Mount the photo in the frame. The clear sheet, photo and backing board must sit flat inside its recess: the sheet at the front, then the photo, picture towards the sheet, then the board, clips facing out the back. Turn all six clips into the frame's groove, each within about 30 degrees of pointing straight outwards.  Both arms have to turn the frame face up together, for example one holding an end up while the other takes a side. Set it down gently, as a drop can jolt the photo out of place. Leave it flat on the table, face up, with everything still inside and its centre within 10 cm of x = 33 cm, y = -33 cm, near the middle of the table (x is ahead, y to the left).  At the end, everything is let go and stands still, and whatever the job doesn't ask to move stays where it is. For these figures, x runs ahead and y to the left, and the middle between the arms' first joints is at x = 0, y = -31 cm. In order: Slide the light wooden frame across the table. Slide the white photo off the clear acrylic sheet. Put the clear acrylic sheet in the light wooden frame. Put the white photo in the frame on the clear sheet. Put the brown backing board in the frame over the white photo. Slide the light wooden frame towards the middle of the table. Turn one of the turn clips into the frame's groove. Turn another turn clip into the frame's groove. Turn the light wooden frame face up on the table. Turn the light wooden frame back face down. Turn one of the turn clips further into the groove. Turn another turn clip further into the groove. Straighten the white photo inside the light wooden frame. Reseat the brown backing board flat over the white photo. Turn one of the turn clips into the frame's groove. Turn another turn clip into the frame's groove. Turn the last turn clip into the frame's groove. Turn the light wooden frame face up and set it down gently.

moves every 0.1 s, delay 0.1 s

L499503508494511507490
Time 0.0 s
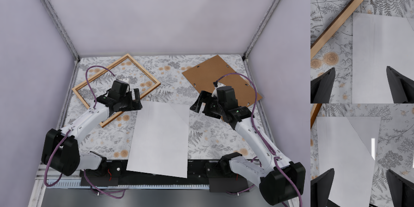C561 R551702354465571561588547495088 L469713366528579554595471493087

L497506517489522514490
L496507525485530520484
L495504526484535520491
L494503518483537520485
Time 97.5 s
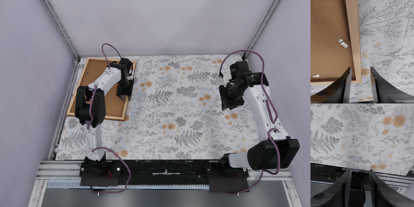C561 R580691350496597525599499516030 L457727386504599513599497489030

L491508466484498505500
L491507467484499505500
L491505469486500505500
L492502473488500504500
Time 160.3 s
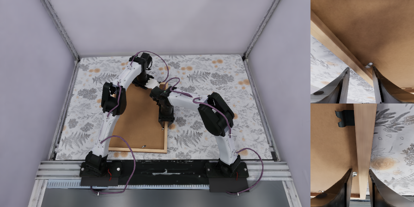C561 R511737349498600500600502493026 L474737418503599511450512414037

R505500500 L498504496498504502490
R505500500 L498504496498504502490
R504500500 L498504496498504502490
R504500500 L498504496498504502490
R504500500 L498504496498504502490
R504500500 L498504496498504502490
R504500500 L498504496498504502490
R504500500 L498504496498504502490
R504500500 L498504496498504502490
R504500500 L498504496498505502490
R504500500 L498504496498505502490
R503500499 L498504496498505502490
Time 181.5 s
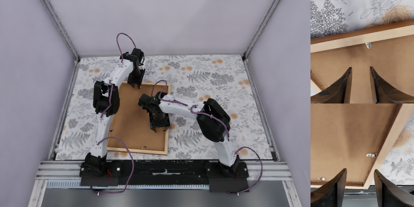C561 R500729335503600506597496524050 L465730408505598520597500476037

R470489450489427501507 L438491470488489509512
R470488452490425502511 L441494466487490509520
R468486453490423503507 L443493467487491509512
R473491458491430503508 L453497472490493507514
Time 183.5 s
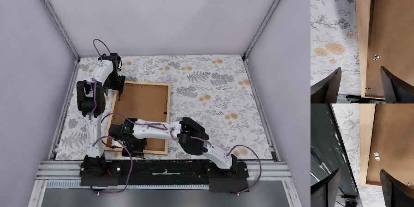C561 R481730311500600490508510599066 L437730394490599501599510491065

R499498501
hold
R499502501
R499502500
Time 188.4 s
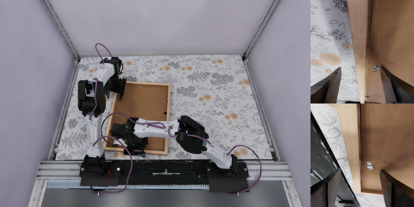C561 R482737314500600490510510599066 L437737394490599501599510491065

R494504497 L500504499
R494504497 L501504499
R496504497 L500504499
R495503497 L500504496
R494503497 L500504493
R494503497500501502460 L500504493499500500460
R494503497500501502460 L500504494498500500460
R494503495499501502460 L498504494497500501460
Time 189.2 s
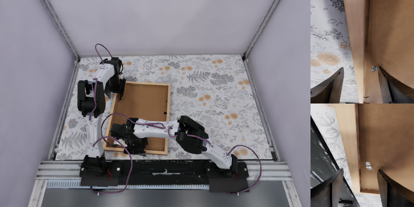C561 R482737314501600491510509599028 L439737394490599502599510491030

R494502497499501502479 L494503496498500501478
R494502499499502502483 L495503496498500500479
R494502500499502502484 L496503496498500500481
R494502500499502502484 L496503496498500500482
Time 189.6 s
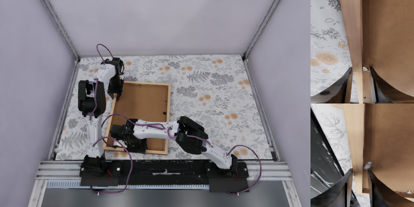C561 R482737313501600491509509599025 L438737394489599502599511491026

R494502500499502502484 L497503496498500500483
R494502500 L497503496498500499483
R494502500 L498503496498500499484
R495502500 L498503496
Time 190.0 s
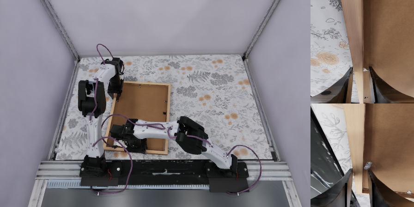C561 R482737313501600491509509599025 L438737394489599502599511491025

R494502500 L497503496
R495502500 L497503496
R494502500 L497503496
R495502500 L497503496
R494502500 L497503496
R494502500 L497503496
R494502500 L497503496
R495502500 L497503496
R494502500 L497503496
R494502500 L497503496
R495502500 L497503496
R495502500 L497503496
R497501500500501501490 L498501497
R500501500 L498500499499500500490
R499501500500501501514 L498500499499500500514
R499501500500501501512 L498500499499500500512
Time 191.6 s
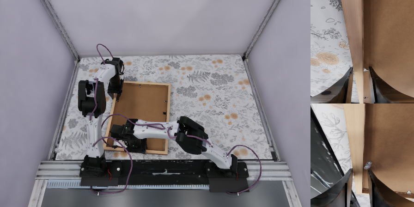C561 R482737313501600491509509599026 L438737394489599502599511491025

R500501500500501501511 L498500499499500500511
R500501502
R500501503
R500501503
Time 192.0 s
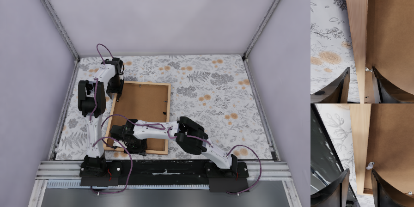C561 R482737313500599490508510599036 L437737394488599502599513491035

R500501503
R500494503 L501494499
R500487503 L501487499
R500481503 L501480499
R499475503 L501474500
R499474506502515500500 L503474498499521498500
R498475510503529500500 L504475497499542498500
R497477513504541500500 L506478495498561498500
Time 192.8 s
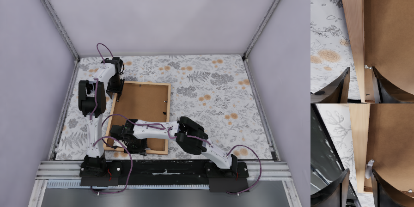C561 R482736313502600490514509599036 L438736393489599500598510481035

R497480514505549500500 L508478493498571498500
R496480516505553500500 L509477495500577497495
R495481517506554501500 L509476499501579496500
R494482516506555501500 L510478500501580494494
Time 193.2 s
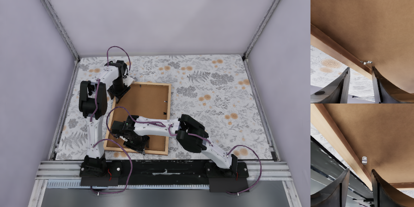C561 R482735314502600492553506585036 L439737389492600499569505428035

R495484518507555501500 L512481499499584495505
R497485523509556500500 L510484492496593499490
R500487527510557499500 L507487485493601502492
R497483521509543501500 L506487484493583502492
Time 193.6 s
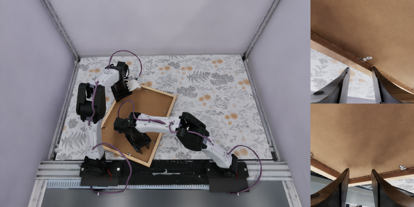C561 R482737316502600493586502551036 L443736391499600505525506403036

R498480517508528502500 L505487486494566502490
R504480515506516500500 L502488485493552503490
R505480514506510501500 L500489490496530502500
R505480514506508501500 L500489492497517501500
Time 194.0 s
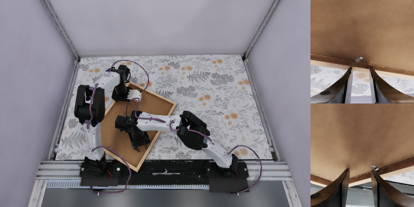C561 R480737317501600495594500534036 L445735389499600501474501403026

R505480513506506501500 L500489493498510500500
R504480513505505501500 L499489493499506500500
R503481511505503501500 L499489494499505500500
R500485505502501502500 L500489494500503500500
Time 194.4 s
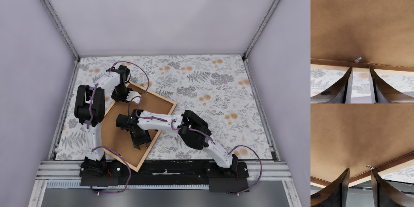C561 R483735321503600500596497528036 L445735388499600500467500405026

R495490498500500503500 L500489495
R493495495499499503500 L500490497
R493499494499499502500 L500491501
R493499495498499502500 L500494504
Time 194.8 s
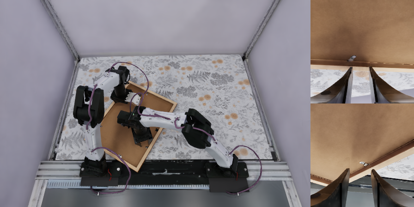C561 R483732322503600501596497527036 L444733386498600499466498406025

R493499495499499502500 L500498503
R493500496499499502500 L501500503
R495501496 L501500503
R497502498 L501500503
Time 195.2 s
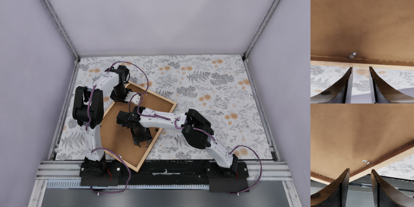C561 R482731321501600501596499528036 L444733386499600499466499406025

R498502500 L501500503
R499502501 L501500503
R499502501 L501500503
R499503501 L500500503
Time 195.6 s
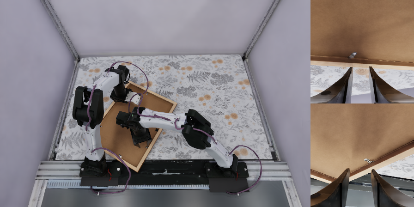C561 R481731321501600500596499528036 L444733386499600499466499406025

R499503501 L501500503
R500502501 L501500503
R500502501 L501500503
R500502501 L500500503
R501502501 L500500503
R501502501 L501500502
R501502501
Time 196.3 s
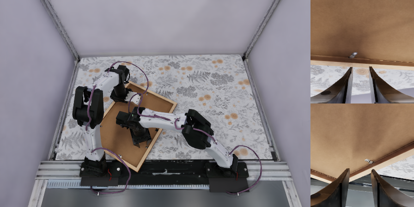C561 R481731321500600500596500528036 L444732387499600500466500406025

R501502501
R501502501
R501502501
R511502505499515500500 L502501501499506500500
R522502509499531500500 L504501501499511500500
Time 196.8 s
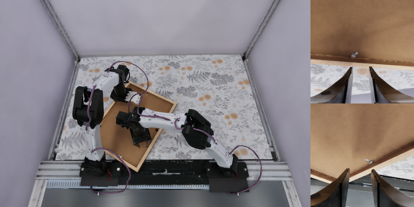C561 R482733320501600500597499524036 L445732387499600501466500406025

R533502512499544499500 L506501502499516500500
R537493516500552501500 L507502501499520501500
R533490518501555502500 L509502500499522501505
R530491516502556503500 L510502500499523501505
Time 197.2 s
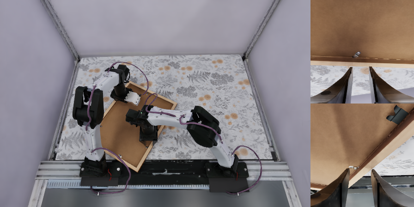C561 R493734324504600498599496484036 L446732388499600501455500411026

R518491511502541503500 L507502499499518501500
R509492506501526503500 L504502498499512501500
R500493503501513503500 L501502497499508501500
R501495500501506502500 L501502496499506501500
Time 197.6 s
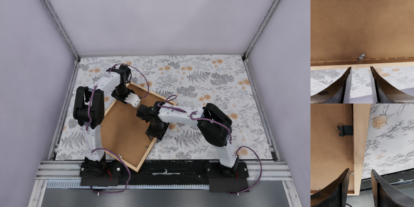C561 R496733327502600499588498453036 L448732389499600501445500416029

R504502498500504501500 L500509496498505501500
R505508498 L500516496498504501500
R505511498 L500522495498503501500
R503511499 L499528494498503501500
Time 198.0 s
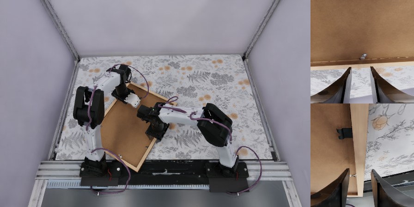C561 R497735327501600499587499450036 L448733390500600502444502417029

R502507499 L499525493497502501500
R503506499 L499520494497502501500
R504504499 L500514495497502501500
R505504498 L499511494497502501500
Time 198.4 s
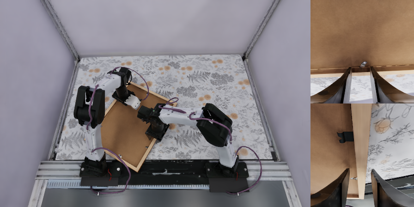C561 R496736327499600500587501450036 L448736390500600503443502418029

R506504497 L499511493496502501500
R507504497 L499511492496502501500
R506503498 L499511492496502501500
R504501498 L499508493497501501500
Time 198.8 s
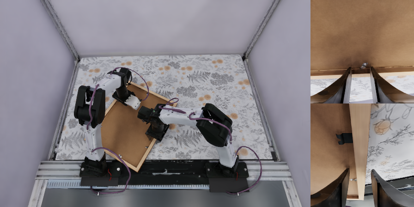C561 R497737327500600500586500450036 L448738389499600502442501418029

R502499499 L499505495
R502499499 L500504496
R502499499 L499504496
R502499499 L499504496
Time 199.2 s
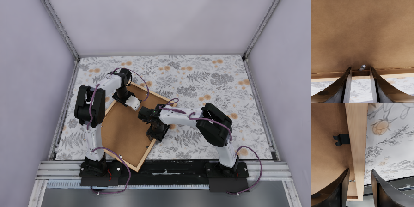C561 R497737327500600499586500450036 L448738389499600502442501419029

R502499499 L499504496
R502499499 L500504496
L499503496
L499503496
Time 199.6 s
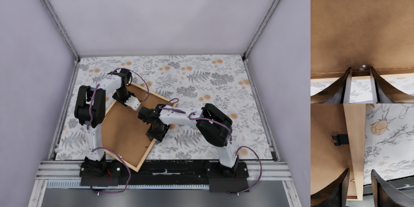C561 R497737326501600499586499450036 L448738389499600502442501419029

L500503496
L499503496
L499503496
R499498500500499500464 L499503496498500500470
